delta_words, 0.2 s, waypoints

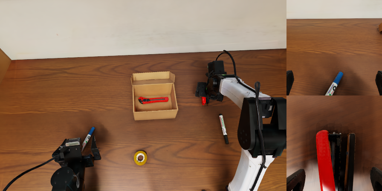R 294 769 441, 8 94 33, 97 -1 -22, 73. L -246 643 181, -15 27 95, 99 8 13, 93. Camera 792, -2 87 49, 100 2 0

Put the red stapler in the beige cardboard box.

R left 2 down 3 near 1 tipnear 1 ccw 1 open 1 L right 0 tipaway 0
